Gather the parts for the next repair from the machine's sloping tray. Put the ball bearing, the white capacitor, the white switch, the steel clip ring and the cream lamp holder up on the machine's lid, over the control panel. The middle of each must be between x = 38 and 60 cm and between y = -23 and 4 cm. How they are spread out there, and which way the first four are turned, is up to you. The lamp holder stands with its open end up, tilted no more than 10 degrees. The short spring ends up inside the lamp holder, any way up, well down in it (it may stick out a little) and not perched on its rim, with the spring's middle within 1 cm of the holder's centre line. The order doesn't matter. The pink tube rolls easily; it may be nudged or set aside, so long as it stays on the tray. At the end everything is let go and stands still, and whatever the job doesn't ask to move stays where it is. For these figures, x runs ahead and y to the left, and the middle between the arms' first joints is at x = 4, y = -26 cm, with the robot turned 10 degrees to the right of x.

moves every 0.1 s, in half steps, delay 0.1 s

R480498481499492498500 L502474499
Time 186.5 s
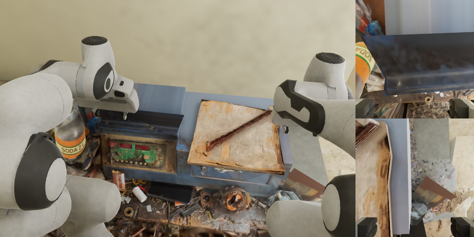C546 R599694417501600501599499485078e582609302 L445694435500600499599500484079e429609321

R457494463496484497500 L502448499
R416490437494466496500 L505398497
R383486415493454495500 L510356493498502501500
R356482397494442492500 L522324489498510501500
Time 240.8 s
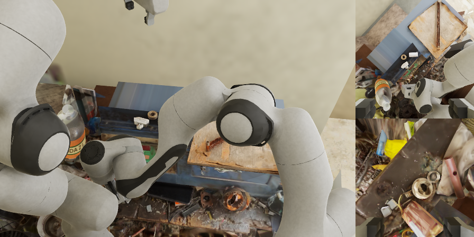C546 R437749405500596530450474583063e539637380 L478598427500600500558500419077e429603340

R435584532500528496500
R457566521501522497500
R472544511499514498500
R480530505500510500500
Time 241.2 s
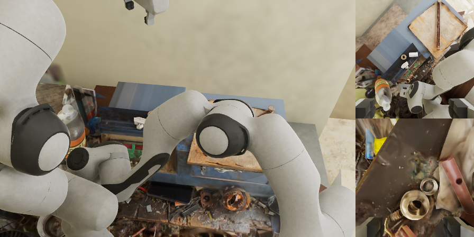C546 R432758409505595530459474588063e531648382 L478598427500600500558500419077e429603340

R483520502
R487518500
R487518500
R488518499
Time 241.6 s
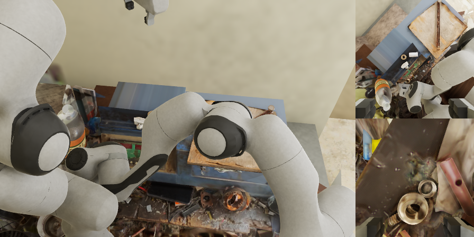C546 R431759410505595530461474588063e530650382 L478598427500600500558500419077e429603340

R488518499
R491514500
R494508501
hold
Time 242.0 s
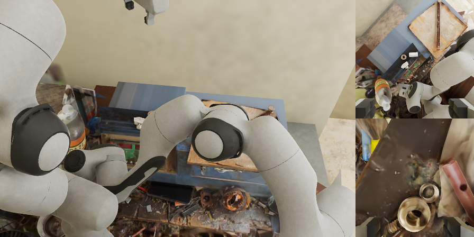C546 R430761409506595530462475589063e529652382 L478598427500600500558500419077e429603340

hold
R502494499
R502496499
R503496496
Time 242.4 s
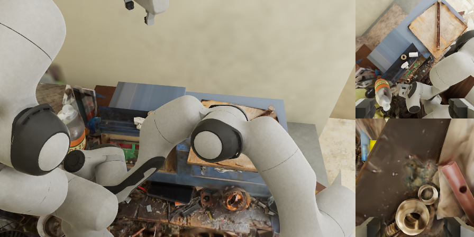C546 R429761410506595530462474589063e529653382 L478598427500600500558500419077e429603340

R503496496
R503496496
R504496498
R504496498
R504498500
R504498500
R501510506501498497500
R498524514500496496500
R497532517502496495500
R495540518502496495500
R496544520502496495500
R494544519502496495500
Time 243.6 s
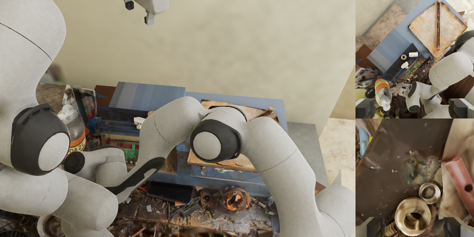C546 R430764411508595531461474588063e528654382 L478598427500600500558500419077e429603340

R492538515
R491530513
R491522509
R493516508
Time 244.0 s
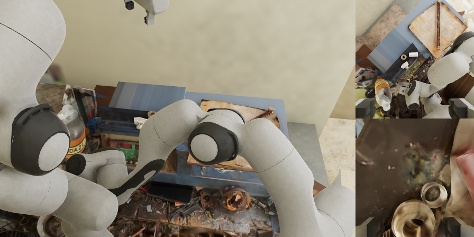C546 R431768412509595531461475588063e527657383 L478598427500600500558500419077e429603340

R495512504
R497512504
R497512504
R497512504
R497512504
R497512504
R496510502
R495508503
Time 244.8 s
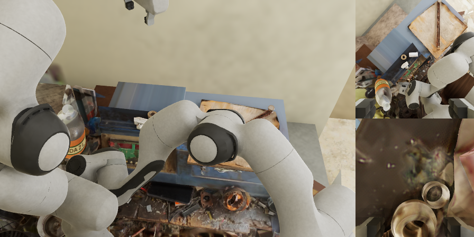C546 R432769412510594532460474588063e527657383 L478598427500600500558500419077e429603340

R493504504
R493502504
R495502503
R496502500
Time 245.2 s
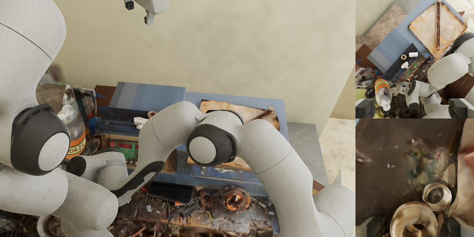C546 R431769412510594532459474587063e526658382 L478598427500600500558500419077e429603340

hold
hold
hold
hold
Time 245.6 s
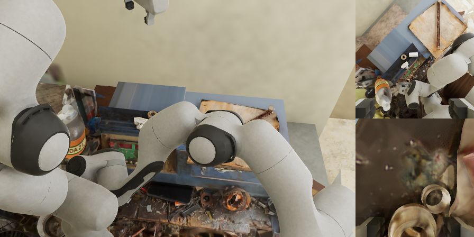C546 R431770412509594532459474587063e526658382 L478598427500600500558500419077e429603340

hold
R502500499499502498495
R502500499499502498495
R502500499499502498493
R502500499499502498493
